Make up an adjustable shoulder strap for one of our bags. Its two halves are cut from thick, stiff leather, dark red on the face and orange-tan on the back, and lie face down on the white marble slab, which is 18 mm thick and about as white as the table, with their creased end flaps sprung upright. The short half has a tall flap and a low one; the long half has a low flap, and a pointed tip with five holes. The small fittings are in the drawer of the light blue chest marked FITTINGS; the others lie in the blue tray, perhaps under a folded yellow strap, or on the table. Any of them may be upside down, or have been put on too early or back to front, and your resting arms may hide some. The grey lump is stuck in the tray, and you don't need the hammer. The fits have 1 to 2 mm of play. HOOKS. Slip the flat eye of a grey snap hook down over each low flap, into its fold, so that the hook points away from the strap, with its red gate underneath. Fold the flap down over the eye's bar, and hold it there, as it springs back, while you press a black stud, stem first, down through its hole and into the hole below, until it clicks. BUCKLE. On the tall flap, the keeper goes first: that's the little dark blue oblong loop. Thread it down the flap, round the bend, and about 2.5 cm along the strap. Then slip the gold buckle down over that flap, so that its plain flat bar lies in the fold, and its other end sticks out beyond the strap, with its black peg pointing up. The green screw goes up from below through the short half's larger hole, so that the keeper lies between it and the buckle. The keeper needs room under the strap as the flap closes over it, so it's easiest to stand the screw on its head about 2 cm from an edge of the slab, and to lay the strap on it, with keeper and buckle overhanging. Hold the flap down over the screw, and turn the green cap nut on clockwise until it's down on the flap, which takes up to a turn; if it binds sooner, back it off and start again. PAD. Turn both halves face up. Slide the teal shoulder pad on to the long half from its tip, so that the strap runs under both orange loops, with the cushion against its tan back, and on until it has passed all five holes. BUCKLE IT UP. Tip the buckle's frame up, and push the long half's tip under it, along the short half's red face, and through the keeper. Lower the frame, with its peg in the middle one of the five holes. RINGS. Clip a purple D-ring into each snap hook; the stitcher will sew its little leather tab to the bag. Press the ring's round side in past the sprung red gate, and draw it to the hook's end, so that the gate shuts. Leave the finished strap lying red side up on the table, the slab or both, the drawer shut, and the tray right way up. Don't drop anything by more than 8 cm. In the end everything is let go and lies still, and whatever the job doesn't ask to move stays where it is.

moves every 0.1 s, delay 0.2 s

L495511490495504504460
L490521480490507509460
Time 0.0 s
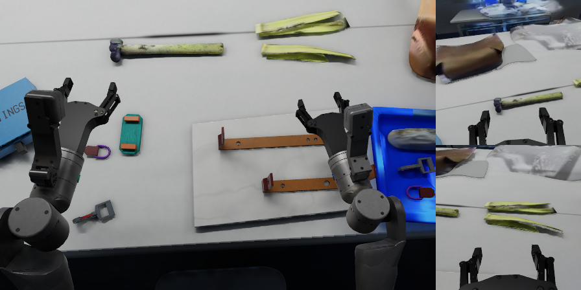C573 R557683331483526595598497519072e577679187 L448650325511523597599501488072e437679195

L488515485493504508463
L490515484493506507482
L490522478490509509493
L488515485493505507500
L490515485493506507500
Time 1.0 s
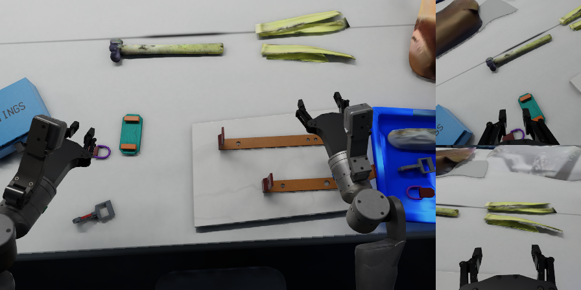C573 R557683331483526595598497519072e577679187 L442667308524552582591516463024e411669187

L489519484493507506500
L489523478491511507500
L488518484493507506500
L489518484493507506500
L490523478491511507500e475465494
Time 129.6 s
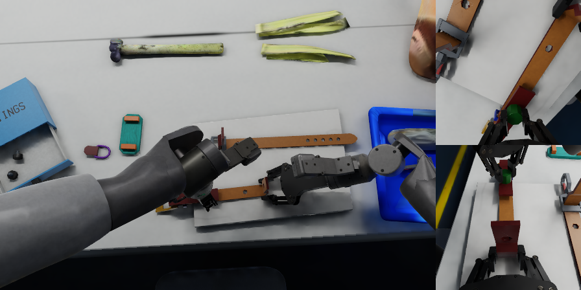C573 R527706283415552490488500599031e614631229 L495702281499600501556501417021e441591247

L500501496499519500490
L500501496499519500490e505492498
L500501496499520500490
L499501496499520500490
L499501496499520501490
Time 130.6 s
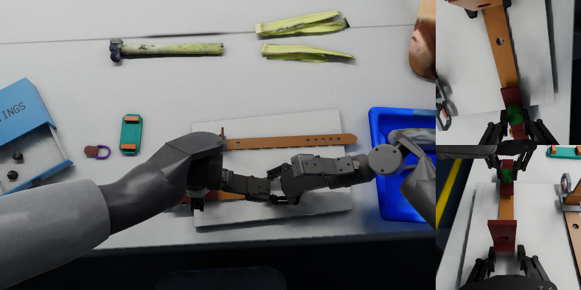C573 R527706283415552490488500599031e614631229 L495702282500600502485502401021e442589247

L499502495499520500490e491507501
L500502495498519500490
L499502495498520500490
L499502495499520500490e493505500
L498502495499519501490e490508501
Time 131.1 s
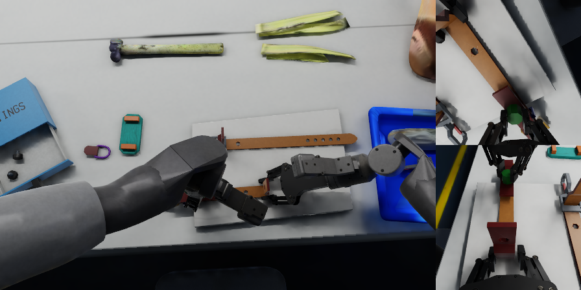C573 R527706283415552490488500599031e614631229 L495702281500600502450502413021e440589246

L500502495498519500490
L500502495499519500490
L498502496499519500490
L498503496499520500490e491507501
L498503496499520501490e490510501
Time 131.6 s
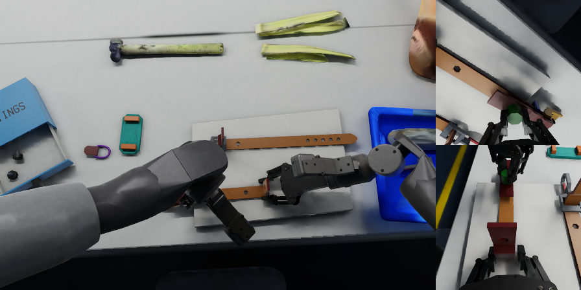C573 R527706283415552490488500599031e614631229 L495702281500600502425502434021e438590246

L499502496499519500490
L499502496499519500490
L498503496499519500490
L498503496499520500490e493507500
L498503496499520501490e492509501
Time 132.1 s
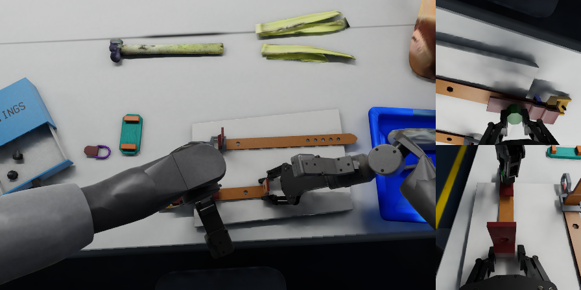C573 R527706283415552490488500599031e614631229 L495702281501600502406501465021e436591246

L498502496498519500490
L499502496498519500490
L499502497499519500490
L499502498500519500490
L499502498499519500490e495507501
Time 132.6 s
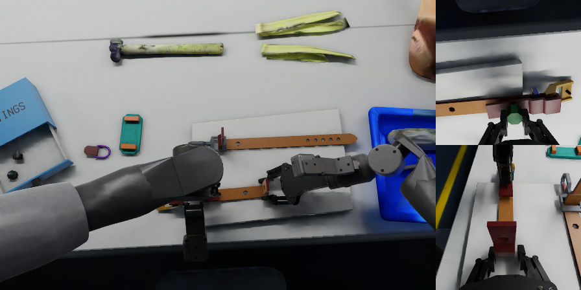C573 R527706283415552490488500599031e614631229 L494703280501600501400501502021e434593246

L498502498499520500490e494508501
L499503498499519500490
L499502498499519500490
L499502498499519500490
L499502498499519500490
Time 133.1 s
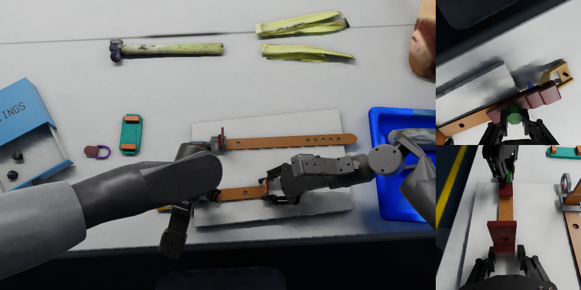C573 R527706283415552490488500599031e614631229 L494703280501600501407501538021e433594246

L499502498499519500490
L499502498499519500490
L499502497499519500490
L499502497499519500490
L500503496499519500490
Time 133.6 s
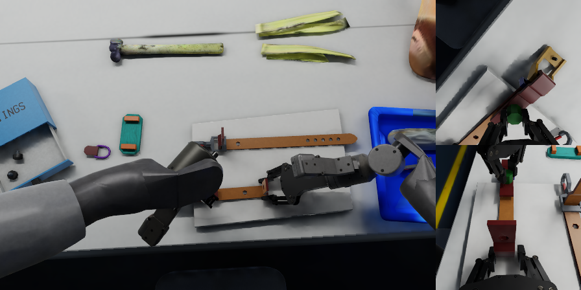C573 R527706283415552490488500599031e614631229 L493703281501600501427500569021e432597247

L500503496499518499490e503496500
L501503496498518499490e508488500
L499503496499520501490
L499503496499520501490
L499503496499520500490e514481499
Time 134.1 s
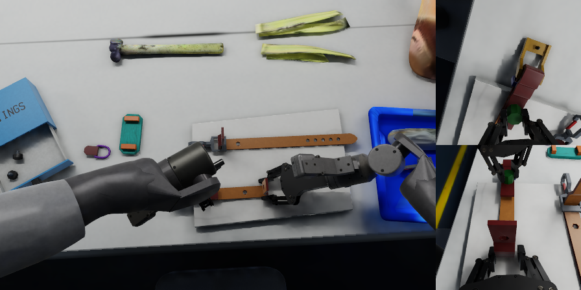C573 R527706283415552490488500599031e614631229 L493703282501600501456500590021e432597246

L499503496499520500490e515481499
L498503497499520501490
L498503496499520501490
L498503496499520501490
L498503497500520501490e500501500
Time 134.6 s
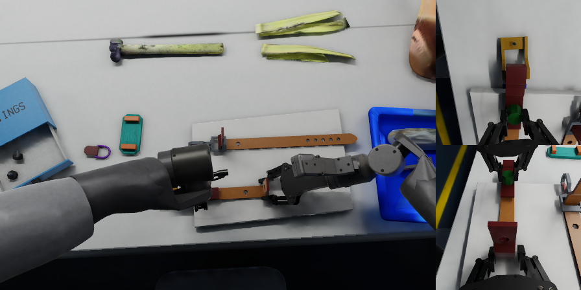C573 R527706283415552490488500599031e614631229 L494703282502600500491500600021e437590246

L498503497499519501490e497505501
L499503496499519500490
L499503496499519500490
L499503496499520501490
L499503497499520501490e501502501
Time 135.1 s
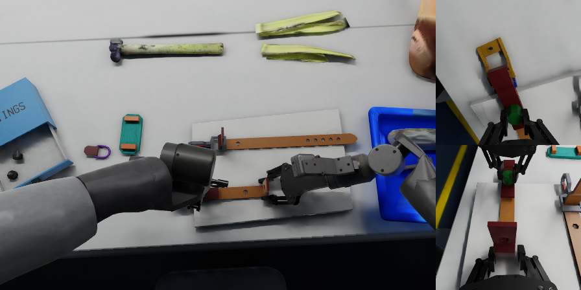C573 R527706283415552490488500599031e614631229 L493703282501600500527500596021e439589246

L499503497499520500490e500503501
L499503496499519500490
L499503496499519500490
L499503496499520501490
L498503496499512501490
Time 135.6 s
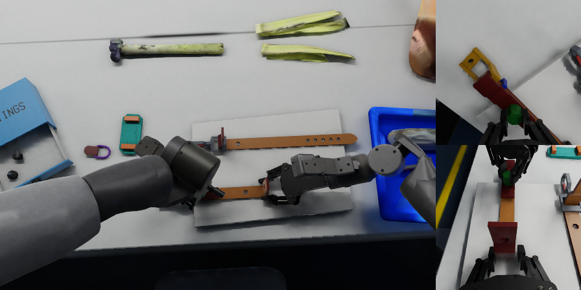C573 R527706283415552490488500599031e614631229 L494703283501600500559499581021e440588246

L497503496499503501490
L497503496
L497503496
L497503496
L497503496
L497503496
L497503496
L497503496
L497503496
L497503496
L497503496
L497503496
L497503496
L497503496
L498502497
L500501499
L499501499499500501514
L499501499499500500514
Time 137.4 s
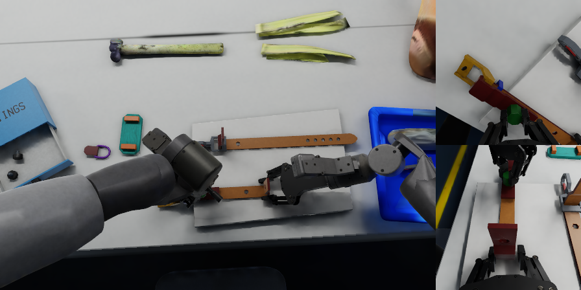C573 R527706283415552490488500599031e614631229 L494703283501600500570500572021e441588246

L499501499499500500511
hold
hold
hold
hold
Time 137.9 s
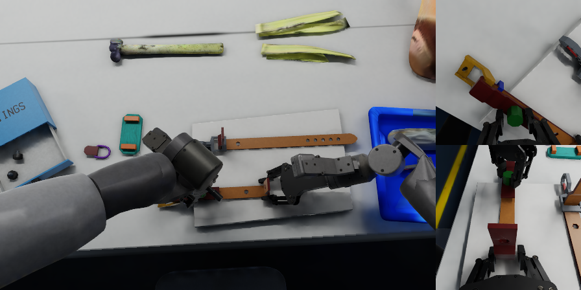C573 R527706283415552490488500599031e614631229 L494704283500600499570501572033e442588246

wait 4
L500498500500500500511
L500496500500500500511
L501496500500485500507
L501497500500470500500
L501499501500466500500
L501500500500466500500
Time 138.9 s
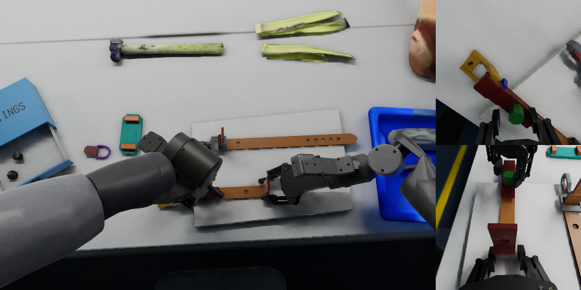C573 R527706283415552490488500599031e614631229 L494703282500600498558501582043e441588246

L501500500500465500500
L501500499500465500500
L502500499500466500500
L502500499499466500500
L502501499499466500500
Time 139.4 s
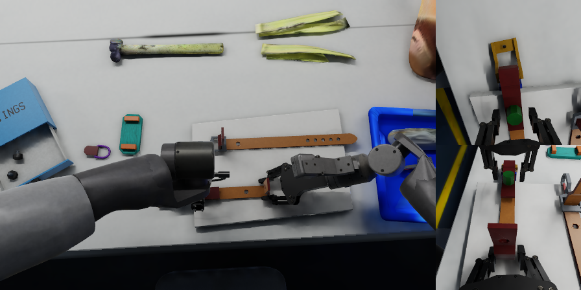C573 R527706283415552490488500599031e614631229 L493702282500600499496501600043e436594247

L502501500500465500500
L502501498499465499500e501495500
L499499501500462501500e511474500
L494498505501457503500e515468499
L492498506501453504500e514472498
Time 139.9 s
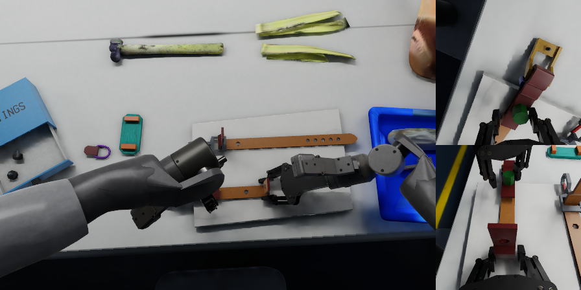C573 R527706283415552490488500599031e614631229 L496703280503600496444505582043e430603247

L490498505500452505500e510479498
L490499502500454505500e506488499
L493499501500460504500
L497499500500465502500
L499499501500466501500
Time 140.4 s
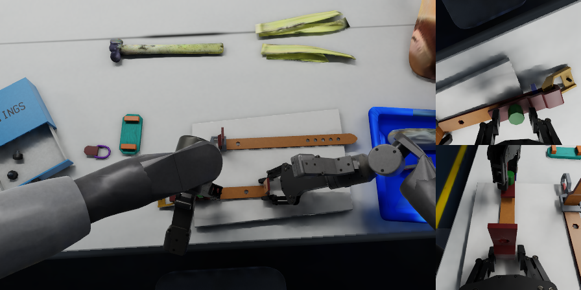C573 R527706283415552490488500599031e614631229 L495703281502600498403503522043e434595247

L499499500500466501500
L500499500500466501500
L500500498499466500500
L500500499499466500500
L500500499499465501500
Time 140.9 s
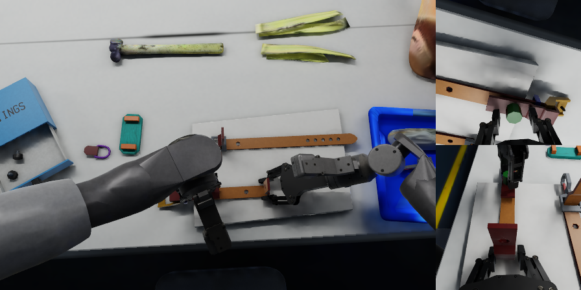C573 R527706283415552490488500599031e614631229 L495702282502600499409501458043e434595247

L501500499500480501500
L501500499500496500500
hold
hold
hold
